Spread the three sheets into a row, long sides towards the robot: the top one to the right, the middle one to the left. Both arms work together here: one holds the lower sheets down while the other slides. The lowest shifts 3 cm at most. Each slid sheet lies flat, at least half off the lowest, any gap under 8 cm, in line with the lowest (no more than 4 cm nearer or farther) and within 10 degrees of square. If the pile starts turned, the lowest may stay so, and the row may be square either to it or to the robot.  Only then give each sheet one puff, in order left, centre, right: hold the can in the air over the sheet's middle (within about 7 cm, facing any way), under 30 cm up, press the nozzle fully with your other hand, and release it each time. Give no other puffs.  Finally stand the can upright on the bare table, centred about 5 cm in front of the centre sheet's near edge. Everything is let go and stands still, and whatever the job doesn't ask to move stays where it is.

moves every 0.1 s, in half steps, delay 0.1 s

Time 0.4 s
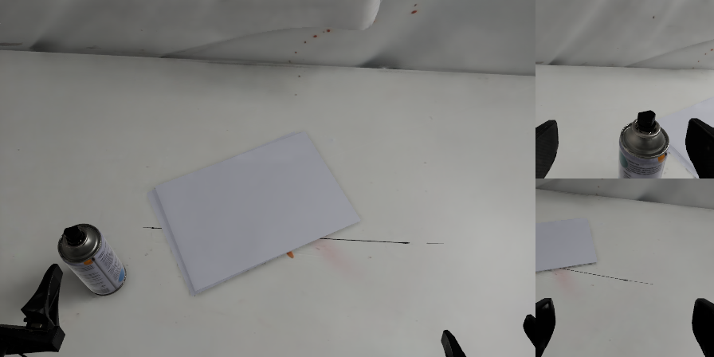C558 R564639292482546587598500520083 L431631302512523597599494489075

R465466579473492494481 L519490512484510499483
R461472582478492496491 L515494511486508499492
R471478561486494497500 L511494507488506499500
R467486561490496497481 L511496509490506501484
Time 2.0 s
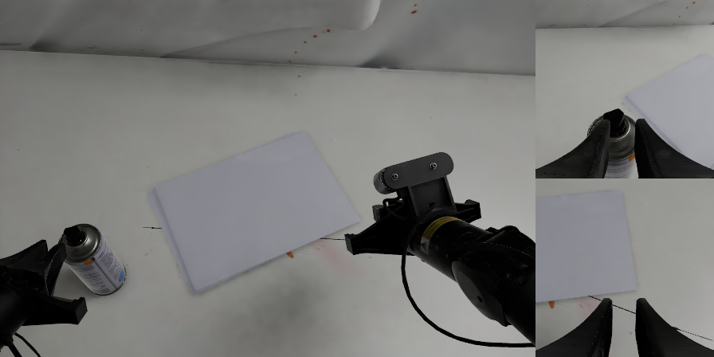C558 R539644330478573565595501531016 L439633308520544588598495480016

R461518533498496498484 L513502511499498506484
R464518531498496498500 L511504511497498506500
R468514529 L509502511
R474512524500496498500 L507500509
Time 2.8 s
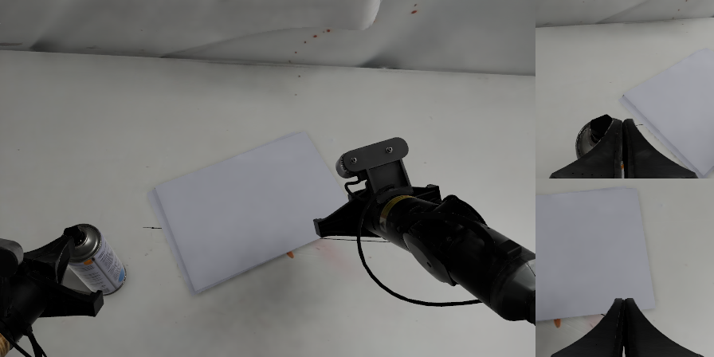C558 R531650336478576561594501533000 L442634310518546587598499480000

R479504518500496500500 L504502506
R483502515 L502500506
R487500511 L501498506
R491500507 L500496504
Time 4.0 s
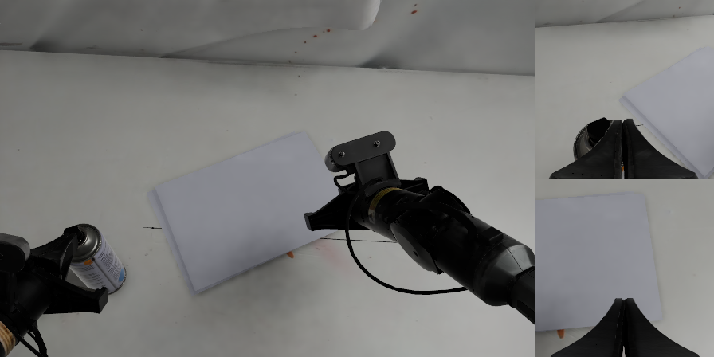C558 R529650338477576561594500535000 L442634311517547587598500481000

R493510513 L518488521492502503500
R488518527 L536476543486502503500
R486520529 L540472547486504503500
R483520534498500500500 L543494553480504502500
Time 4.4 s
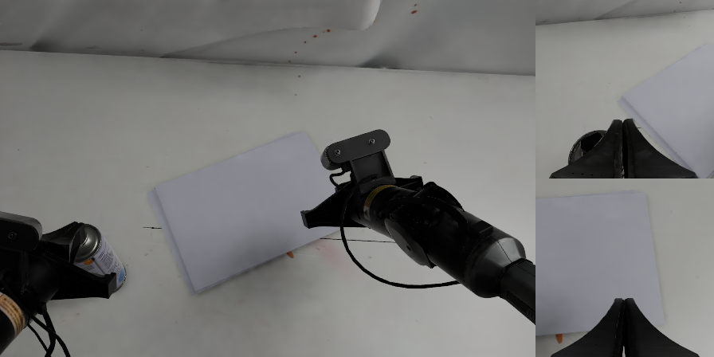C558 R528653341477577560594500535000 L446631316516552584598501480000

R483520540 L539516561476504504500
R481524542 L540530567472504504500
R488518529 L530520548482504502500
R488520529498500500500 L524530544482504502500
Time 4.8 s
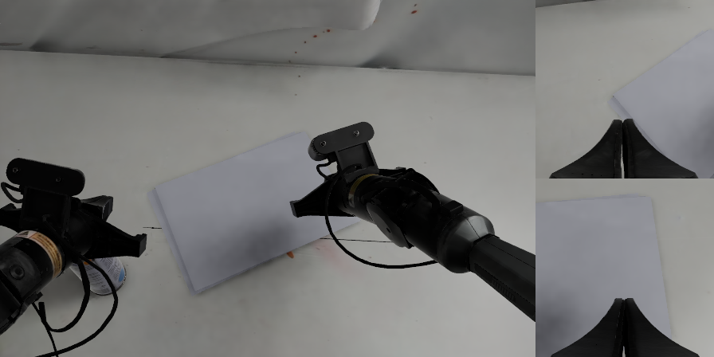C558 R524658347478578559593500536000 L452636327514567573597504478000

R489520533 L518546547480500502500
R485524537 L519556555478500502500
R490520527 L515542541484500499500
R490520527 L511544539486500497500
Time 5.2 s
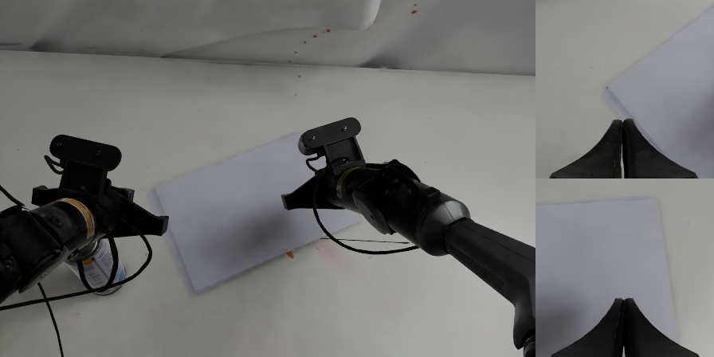C558 R521662352477579557593501536000 L455646334512576564597504477000

R489522531500502500500 L510552541484500497500
R485526537 L508564547482498500500
R490520529 L505548538488498499500
R492522529498502500500 L503548538488498497500
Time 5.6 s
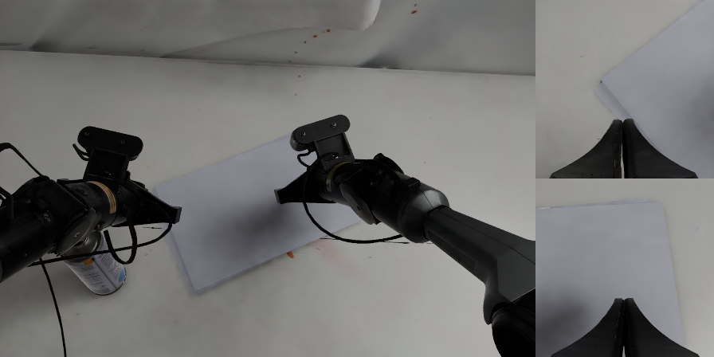C558 R519667356478579557593500536000 L456655339511582556597503477000

R491524531 L501554540488498497500
R489526533 L502562544488496497500
R494524525 L499550534490496497500
R496522520498500498500 L497540530494496497500
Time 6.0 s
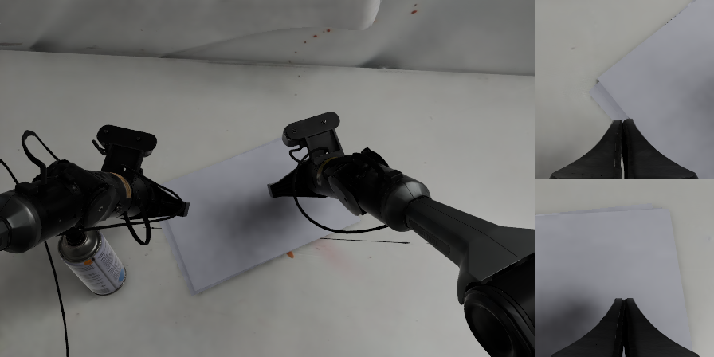C558 R517671361478579557593501536000 L456666345509587548597502477000

R498518518 L496534528496498498500
R500516518 L498532526496496498500
R501514514 L498526524
R503512512 L498520520500496496500
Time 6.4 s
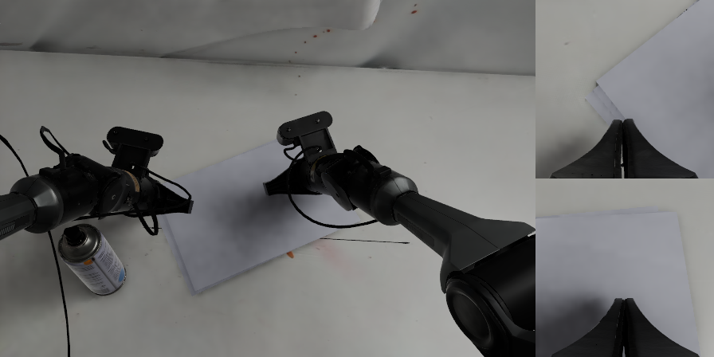C558 R515674364478580556593500537000 L456672348508590544597502478000

R505510510 L496514518
R505508508 L497510516500496496500
R505506508 L497508516
R505506508498502500500 L497508514
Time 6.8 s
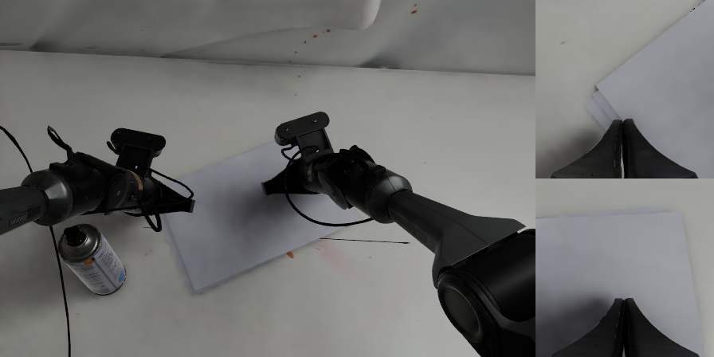C558 R514676365478580556593500537000 L456676350508590542598501478000

R505506510 L495510512500496498500
R507504507 L497506512
R508502503 L497500510
R510500503 L497496508
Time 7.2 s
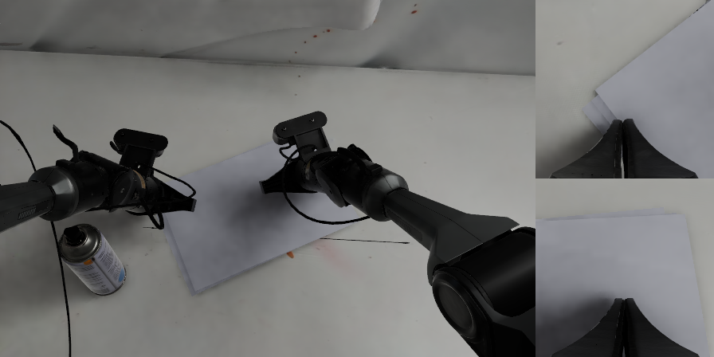C558 R514677366477580556593501537000 L456678350508591541598501478000

R510500503 L497494506
R510500501 L497494506
R510500501 L497494506
R508498501 L499494506
R506498501 L500496504
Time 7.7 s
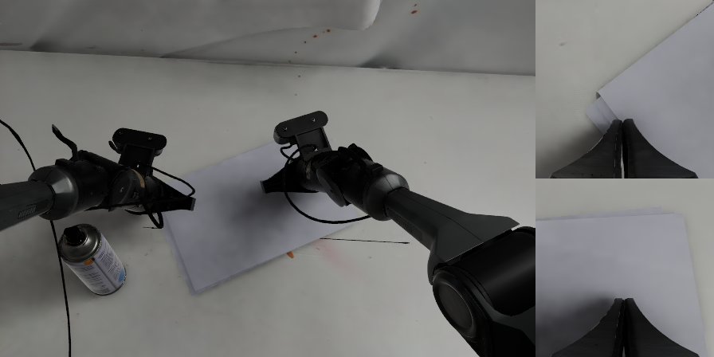C558 R515677366478580555593501536000 L455678351508591541598501480000

L500496502
hold
hold
hold
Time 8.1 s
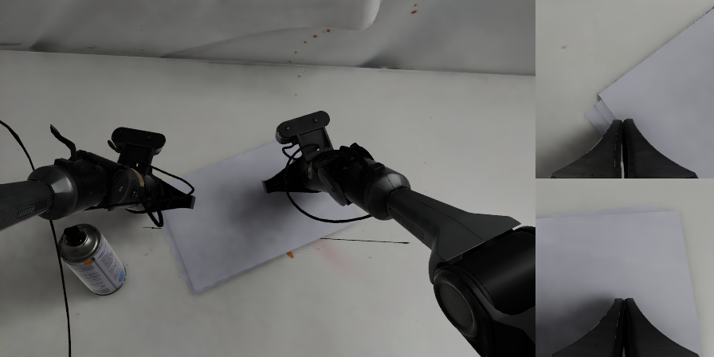C558 R515677366478581555593501536000 L455677351508590542598500480000

hold
R500502500 L501508492496500500500
R502506500498500500500 L503520486494500501500
R502510500 L501526484492500503500
R502512498498500498500 L498530482490500503500
R502518498 L496532482490502503500
R502520496496500496500 L499530484490502503500
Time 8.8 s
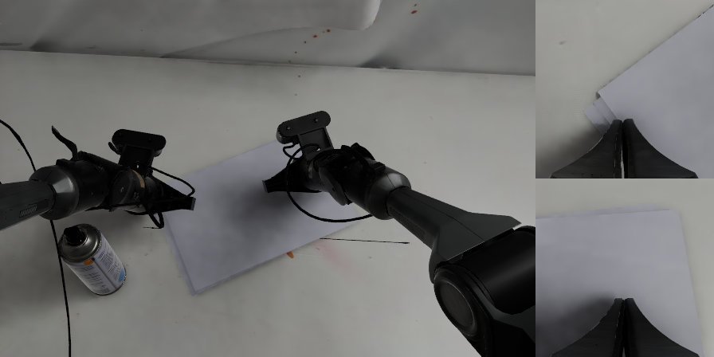C558 R515678366478581555593501536000 L455679351508591540598500481000

R502524496 L499526484492502503500
R501526494496500496500 L499522486494500502500
R501526494 L499518488
R499526494496500498500 L497516488
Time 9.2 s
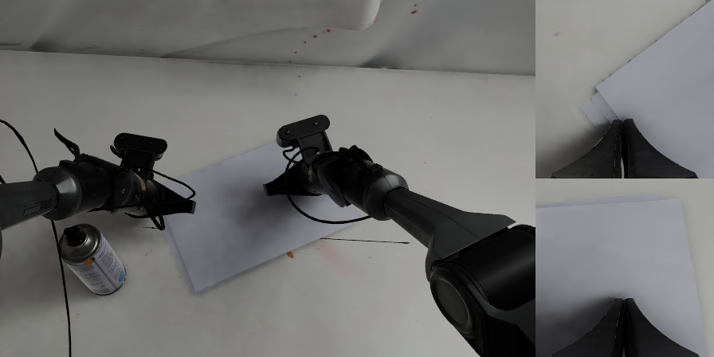C558 R516680365479582553594501535000 L455681350508592539598500481000

R499522494 L497516490
R500520496 L499516490
R500520496 L499512492
R499518494 L499510492
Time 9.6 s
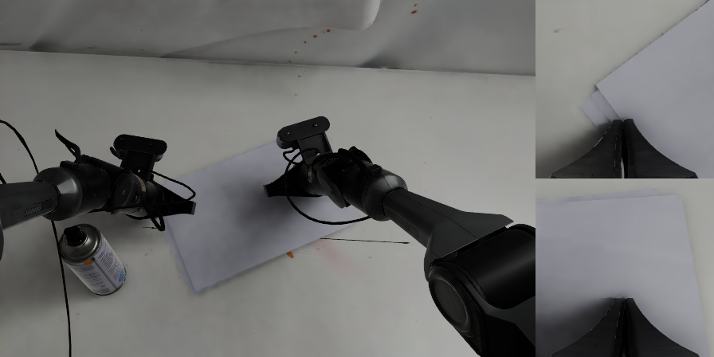C558 R516681365479582553594501535000 L455681350508592539598500481000

R507518493496500498500 L499510492
R517520491494502497500 L499510492
R543520484492506497500 L499508492
R566520478490510495500 L499508492
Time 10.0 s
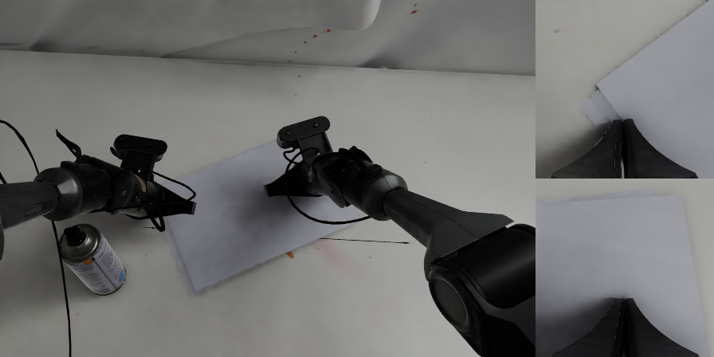C558 R518681365480582553594501534000 L455681350508592539598500481000

R588522471488514495500 L499508492
R595524464485516493500 L499508492
R593524464485514493500 L499508492
R593524462486514495500 L499506494
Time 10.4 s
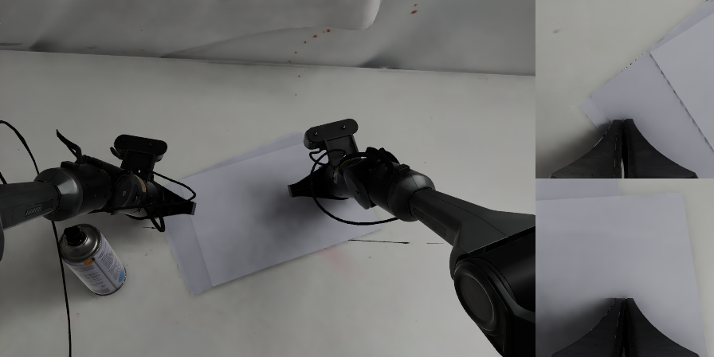C558 R532681363486585551597501526000 L455681350508592539598500480000

R593524460486514495500 L499506494
R591522458486514495500 L499506494
R589522458486514495500 L499506494
R589520458486514497500 L499506494
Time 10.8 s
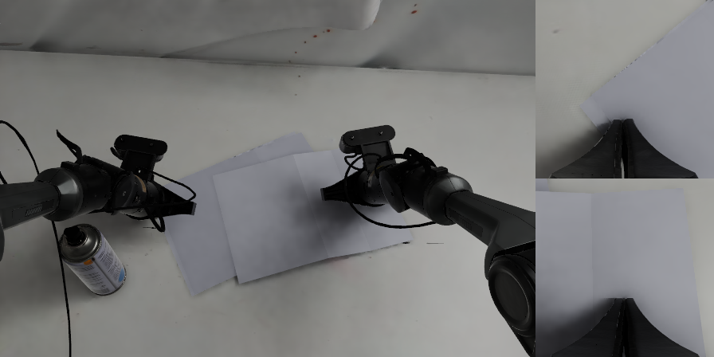C558 R545681359490587549598501518000 L455681350508592539598500480000

R589520458488514497500 L499504494
R589520458488514497500 L500504496
R591520456488516497500 L500504496
R587520457488514497500 L500504496
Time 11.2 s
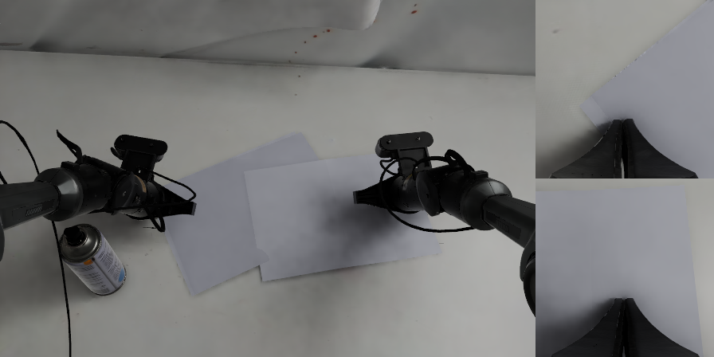C558 R559681356495588547600501510000 L455681350508592539598500480000

R586520455488514499500 L500504496
R586518455488514499500 L500504496
R584518455488514499500 L500504496
R584520455488514499500 L500504496
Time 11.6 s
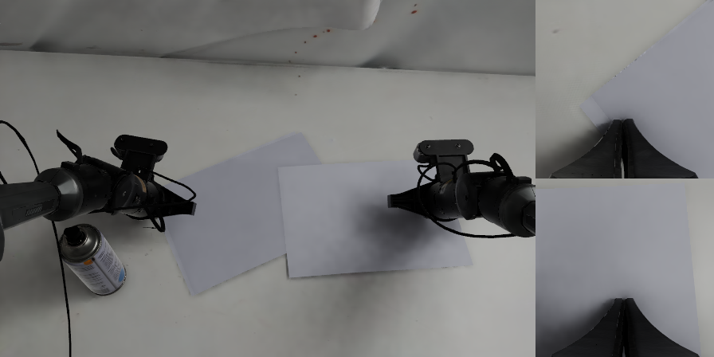C558 R573682352499589545600501501000 L455681350508592539598500480000

R584520453488514499500 L500504496
R582520451488514501500 L500504496
R580518451488514501500 L500504496
R580518451488514501500 L500504496
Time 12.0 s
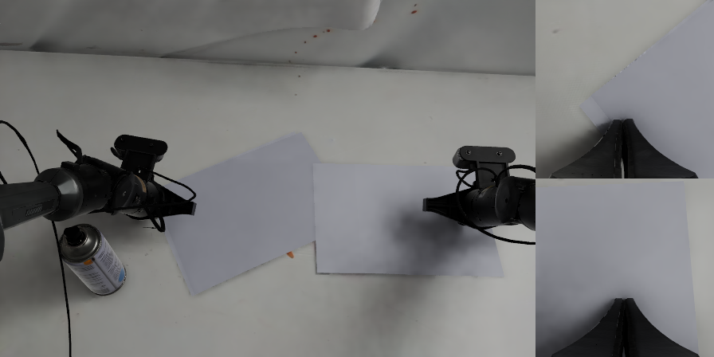C558 R587682348503590544600501492000 L455681350508592539598500480000

R557518457490510501500 L500504496
R535518461490506501500 L500504496
R514508471494502501500 L502502498
R504496480496500500500 L506500501
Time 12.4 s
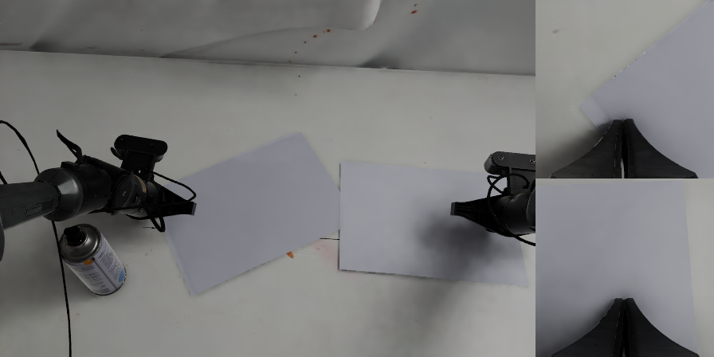C558 R595682345506590543599500487000 L455681350508592539598500480000

R501480488500500500500 L508498503
R499466494506500499500 L510496505502500500500
R500460500508500497500 L511492507
R502462502508500497500 L511490509
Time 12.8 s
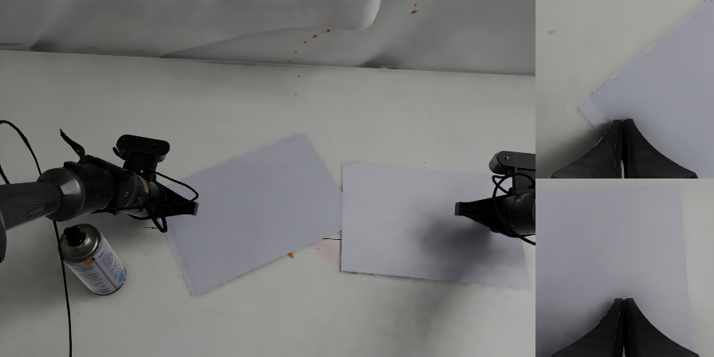C558 R596678345506589545599500487000 L456681350508592539598500480000

R475474516508494499500 L509486511504500498500
R450484530506486499500 L507484511
R431486544506482499500 L507480513506500498500
R420488551508480499500 L505474516508500497500
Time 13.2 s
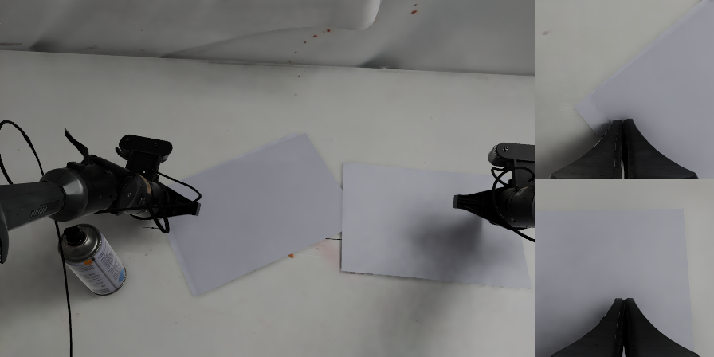C558 R591674349504587549600500491000 L457681350508592539598500480000

R418494545506480499500 L505470516508500497500
R417498541504482500500 L506466518510500495500
R417498539504482500500 L506468518510500495500
R415498537504482500500 L506468518510500497500
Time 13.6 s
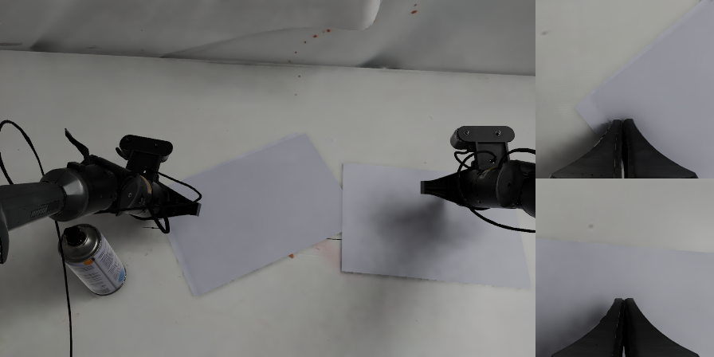C558 R578673357499586552600500502000 L457681350508592539598500479000

R420500531504482500500 L505468516508498497500
R442502521502488500500 L505468516508498497500
R451502514502490500500 L503468516508498495500
R455500514502492500500 L504468518510500495500
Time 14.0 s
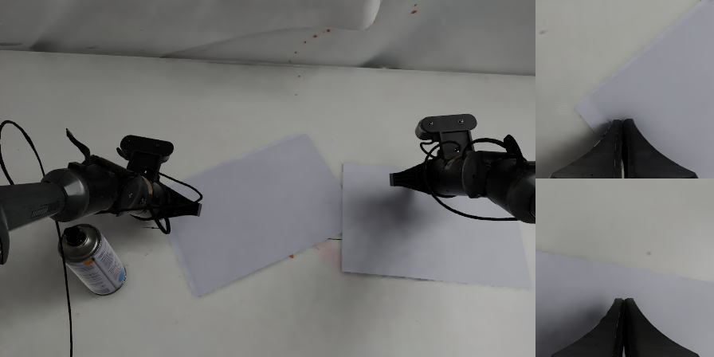C558 R566673362494584553599500510000 L457681349508592538598500480000

R457500512502492500500 L502470518510500497500
R461500511502492500500 L502474518510498497500
R469500509502492500500 L499480516508498497500
R472500506502494500500 L499486514506500498500
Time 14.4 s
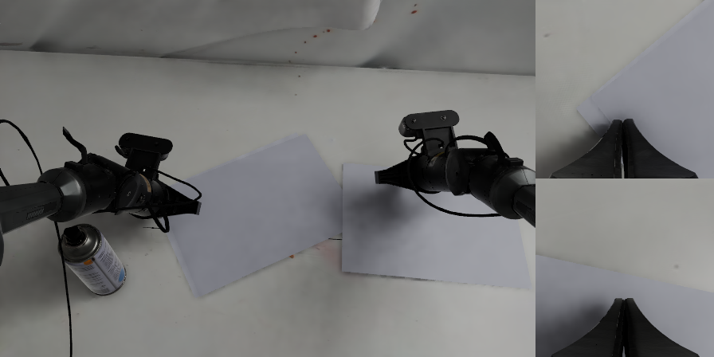C558 R561673363492584554599500514000 L457679350508591540598500480000

R474500506 L501490512
R474500506502494500500 L501492510
R477500508 L501494508
R477500508 L500498504
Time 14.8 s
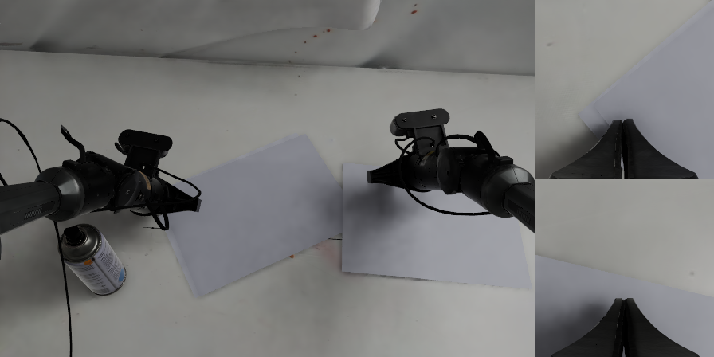C558 R559674364491584554599500515000 L457678351509591541598500479000

R482498506
R488498501
R492500501
R494500501
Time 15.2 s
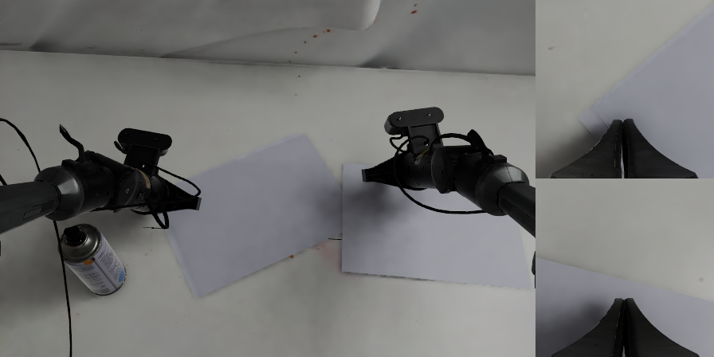C558 R557674365491583554599500516000 L457678351509590542598500479000

R494500501
R494500501
R494500501
hold
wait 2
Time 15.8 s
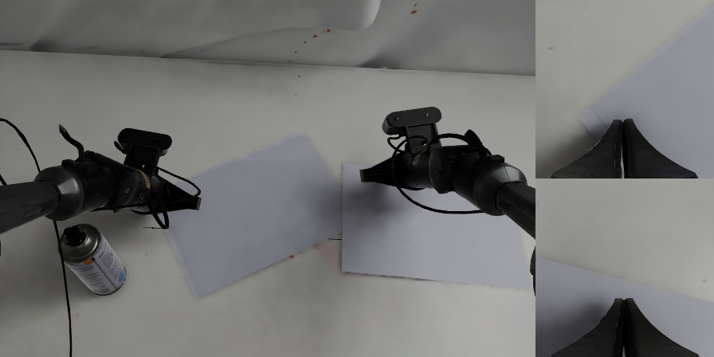C558 R556674365491583554599500516000 L457678351509590542598500479000

hold
R470502505500492500500 L493504493
R441506509502488500500 L489506487496498500500
R419510513502484500500 L484510481
R432508508502486500500 L486510481
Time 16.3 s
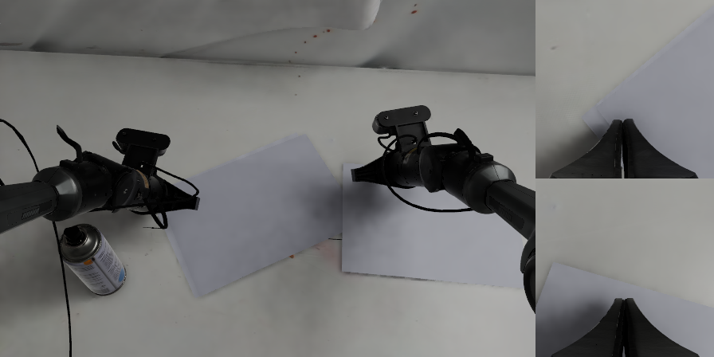C558 R549674366488583554598500522000 L456678351509590542598499480000

R434506508502488502500 L491512483494500502500
R430506506502488502500 L495512488
R420508507502486502500 L497512490
R434506504502488502500 L497512490
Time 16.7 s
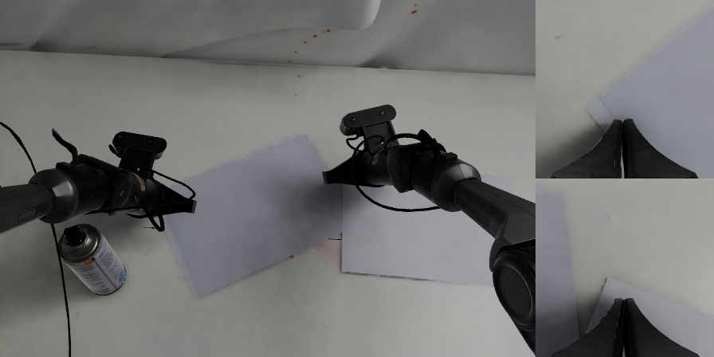C558 R537676368483582554596500529000 L456678350509591541598500480000

R434506500502488502500 L495516488494500502500
R430506498502488502500 L495520486492502503500
R422506499502486502500 L495524486492502503500
R436506497502488502500 L495524484492500503500
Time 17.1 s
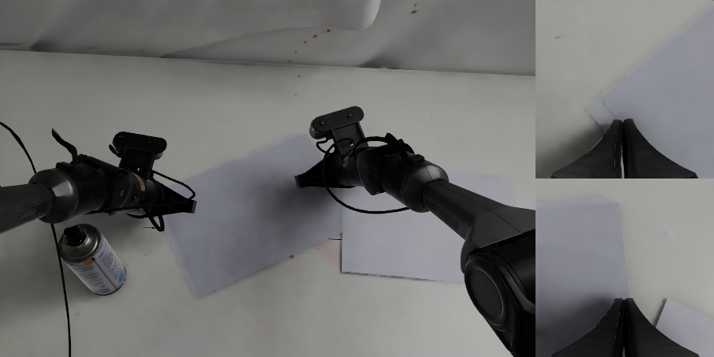C558 R525677368478581554593501537000 L456679349509591541598500479000

R440506497502490500500 L495526484492500503500
R439506495502490500500 L495526484492500503500
R461510495 L495526484492500503500
R481516494498496500500 L495524486492500503500
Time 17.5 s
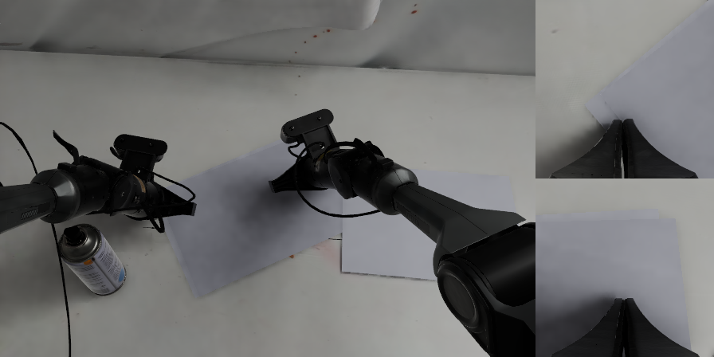C558 R515679367475581553591500542000 L455680349508592539598500479000

R498518496 L495520488494500502500
R504518500496500498500 L497518488494500502500
R504512500 L497516488
R504510500 L497516488
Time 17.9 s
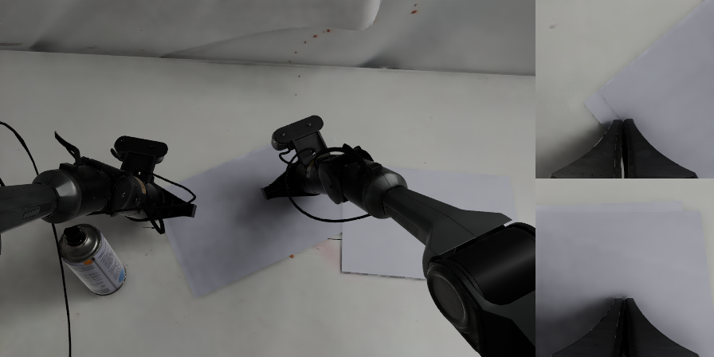C558 R513681366475582552590500543000 L455681349508592538598500479000

R504508498 L497512490
R504508498 L497510492
R506510498 L497510492
R506508498 L497508492
R502510504 L497508492
R501510510500500500500 L497508492
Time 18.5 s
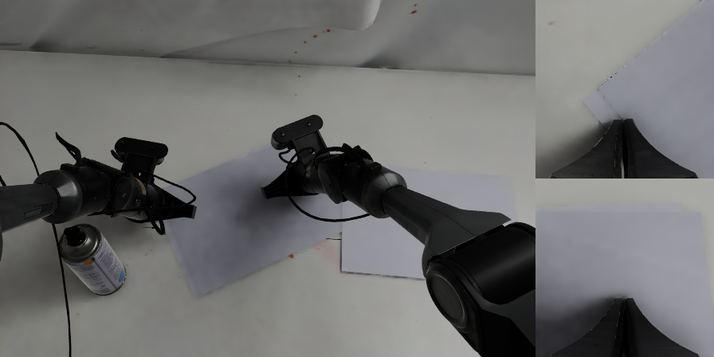C558 R513681367475581552590500543000 L455681348508592538598500480000

R498512520502500502500 L498508494
R496514526 L498506494
R495512533504502502500 L498506494
R497512532504502502500 L498506494
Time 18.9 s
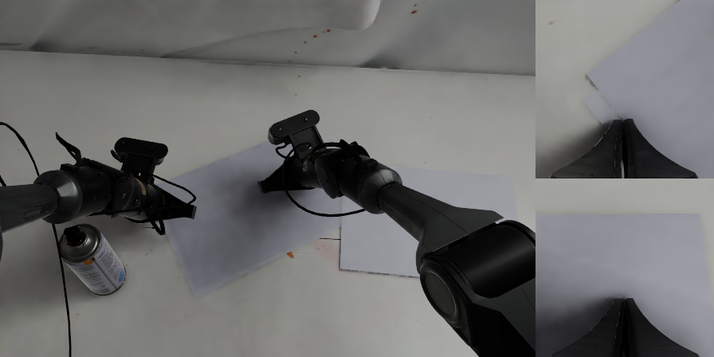C558 R511681371473580554590501544000 L455682348508592538598500480000

R500508520 L498506494
R503506512 L498506494
R506500505500502500500 L498506494
R508492503502502502500 L498504494
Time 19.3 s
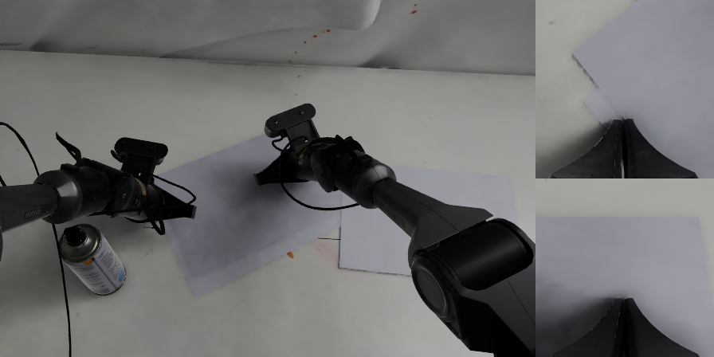C558 R510681374472578556590501544000 L455682348508592538598500480000

R506478505 L500492500502500500500
R505464508506502503500 L502478506506500498500
R505456510508502503500 L503460510510500497500
R505448510508502505500 L505444514514500495500
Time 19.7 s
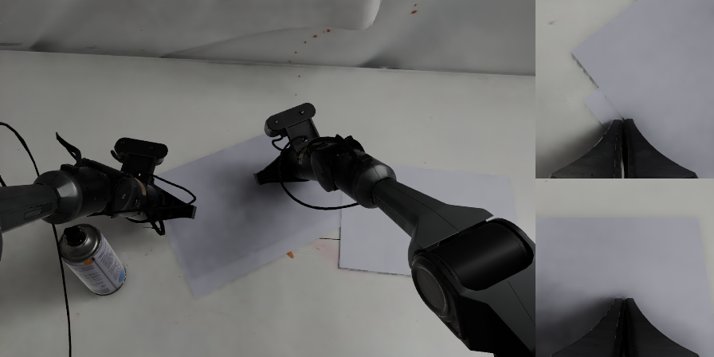C558 R510679374472577557590501544000 L455681347508592538598500480000

R516456481502502502500 L520442518513494493500
R528468449496500498500 L536444527515488491500
R529478443494500497500 L543444533515486491500
R531486437492500497500 L549444536517484491500
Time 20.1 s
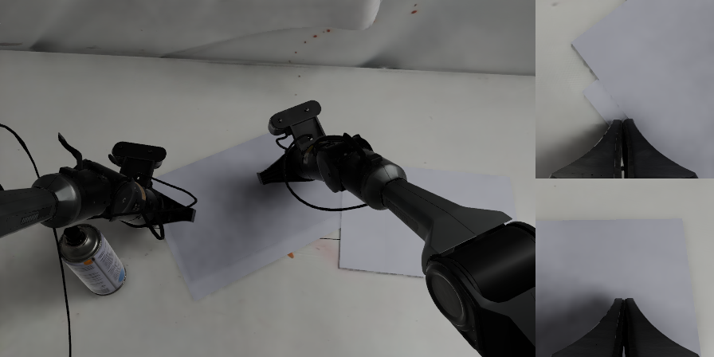C558 R513676367473580554590500544000 L457680346505593537599500486000

R530490431492500497500 L549448538515482491500
R527490438492500497500 L545454536515484491500
R527492436492500497500 L545462536515484491500
R525494438494500497500 L545466534513484493500
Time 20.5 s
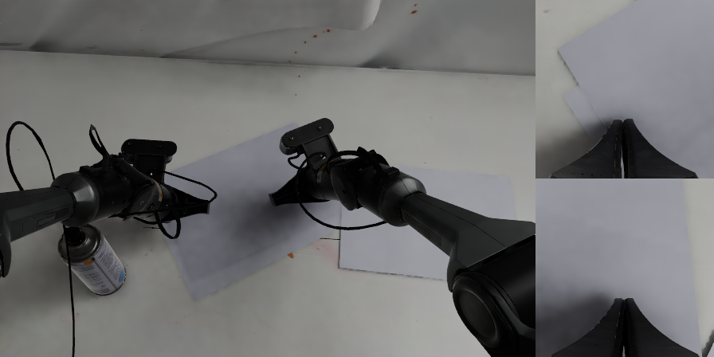C558 R518676358475583550590501544000 L460679347502593538600500495000

R525498438492500497500 L545466534513484493500
R517494460 L537462533513490491500
R511494467498500498500 L535464533515492491500
R509496469498500498500 L535466531515494491500
